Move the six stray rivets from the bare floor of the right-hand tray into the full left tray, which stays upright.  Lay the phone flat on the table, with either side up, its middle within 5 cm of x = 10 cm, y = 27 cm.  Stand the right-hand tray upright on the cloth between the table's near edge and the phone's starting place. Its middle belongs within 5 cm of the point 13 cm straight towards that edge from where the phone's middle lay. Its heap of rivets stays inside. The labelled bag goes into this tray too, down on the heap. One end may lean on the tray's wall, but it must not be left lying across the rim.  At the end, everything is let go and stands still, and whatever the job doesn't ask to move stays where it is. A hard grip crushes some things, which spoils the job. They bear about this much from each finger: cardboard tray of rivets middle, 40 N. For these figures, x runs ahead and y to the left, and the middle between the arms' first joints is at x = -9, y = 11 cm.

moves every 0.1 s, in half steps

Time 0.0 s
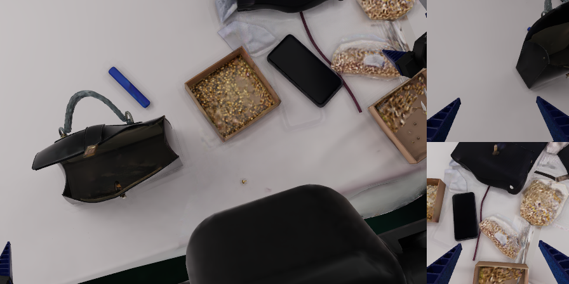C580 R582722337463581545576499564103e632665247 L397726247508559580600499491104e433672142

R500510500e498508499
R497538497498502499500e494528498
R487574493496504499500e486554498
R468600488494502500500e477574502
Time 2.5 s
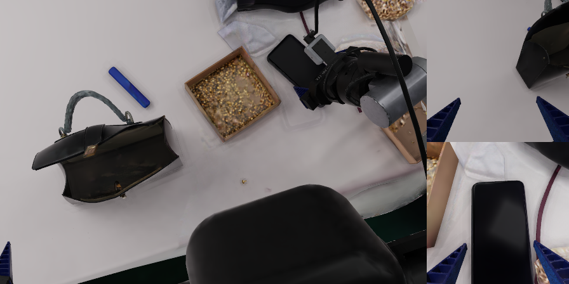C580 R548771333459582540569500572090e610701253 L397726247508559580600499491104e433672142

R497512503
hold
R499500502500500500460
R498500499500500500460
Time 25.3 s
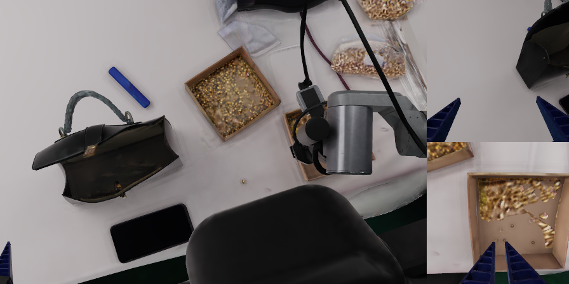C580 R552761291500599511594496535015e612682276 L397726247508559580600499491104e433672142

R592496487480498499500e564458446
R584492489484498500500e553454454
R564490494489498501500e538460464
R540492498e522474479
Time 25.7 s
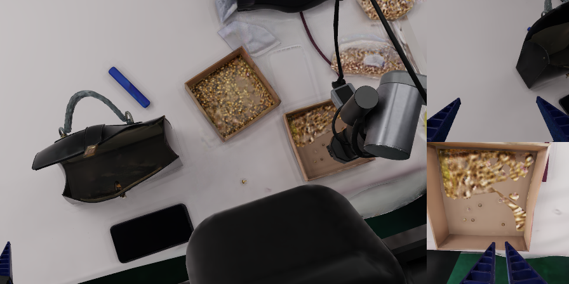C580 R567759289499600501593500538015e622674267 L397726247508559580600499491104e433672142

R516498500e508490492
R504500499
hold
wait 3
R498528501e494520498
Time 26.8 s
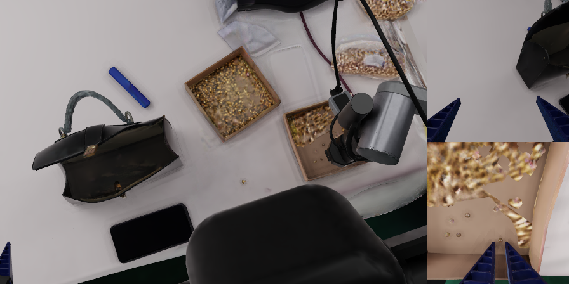C580 R568772288499600501593500537015e621681264 L397726247508559580600499491104e433672142

hold
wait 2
R499504502
R499506502
R499504502498498499485
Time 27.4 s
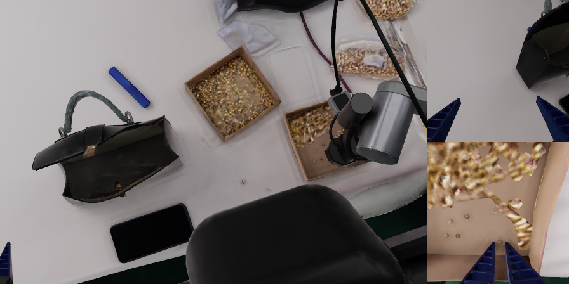C580 R568773288500600501593500537015e621681264 L397726247508559580600499491104e433672142

R499502502498500499485
R505502503501502498495
R506502502
R505502503
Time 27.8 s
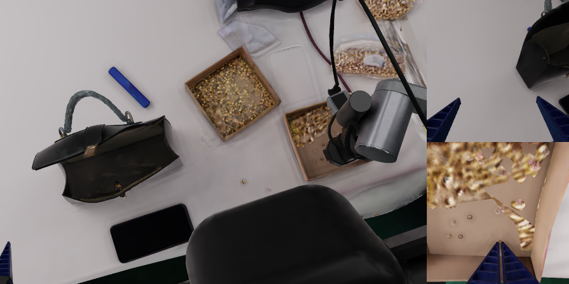C580 R567773288499600500593501538004e620681264 L397726247508559580600499491104e433672142

R505502503
R506490502
R506478502
R502472501
R500470500
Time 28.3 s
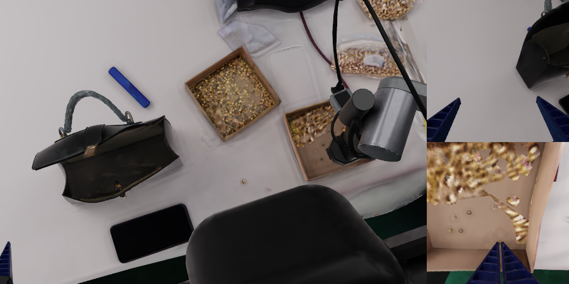C580 R568770288500600500593500537004e621679265 L397726247508559580600499491104e433672142

R499474502
R498474501
R499472502
R499470502
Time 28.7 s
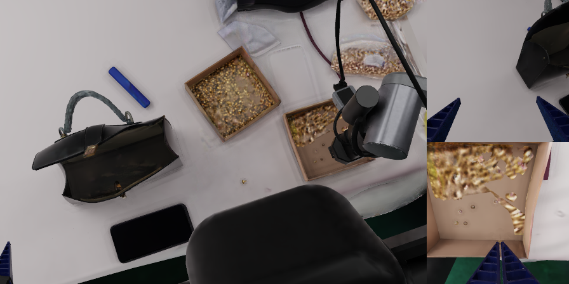C580 R568763288500600500593500537004e622676266 L397726247508559580600499491104e433672142

R499470502
R498472501
R499484502
R500496500
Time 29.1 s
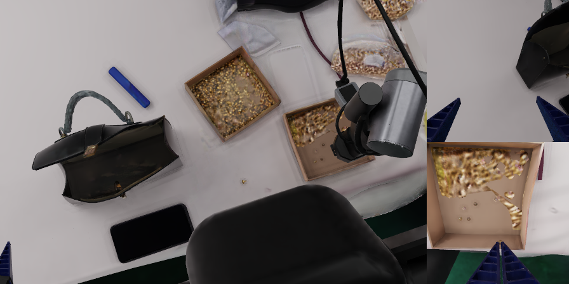C580 R568759289500600500593500537004e623673267 L397726247508559580600499491104e433672142

hold
hold
R479504515505500505496e493512504
R425512559516504517497e472540520
R359512606526508527497e440572540
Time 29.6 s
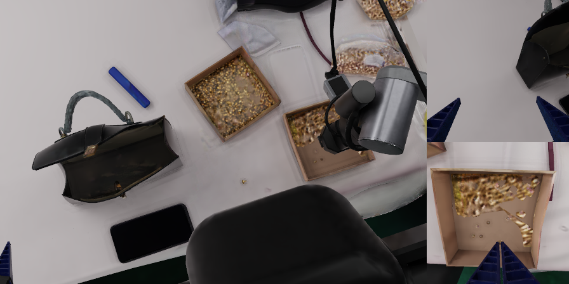C580 R557761297492599508593505536004e618679269 L397726247508559580600499491104e433672142

R309500624530508535496e411582555
R292484615532504537496e396572560
R314472588525498531496e402550551
R377476551516498519496e431528534
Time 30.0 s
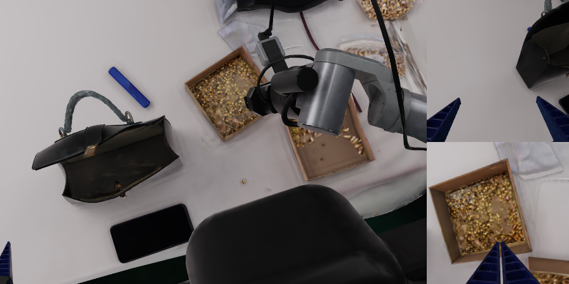C580 R518757318469591528591520536004e600692279 L397726247508559580600499491104e433672142

R453490521507500506496e471508515
R493500502
hold
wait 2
R502514501
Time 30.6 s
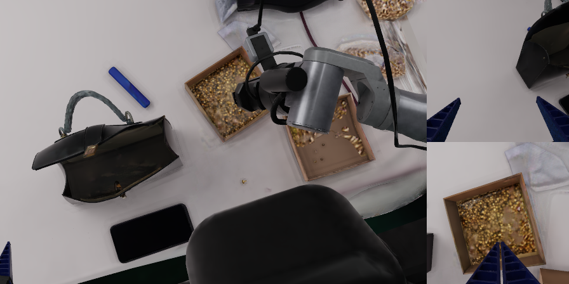C580 R514757320468590529591521537004e597693281 L397726247508559580600499491104e433672142

R502524501
R501530498
R501530498
R501532498
